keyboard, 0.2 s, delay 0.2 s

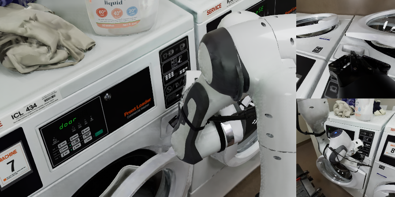R 100 1014 960, -14 84 53, -72 28 -64, 0. Camera 1074, 0 70 71, 100 0 0

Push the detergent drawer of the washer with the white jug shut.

> d17 r1 s21 k1 l1 z40
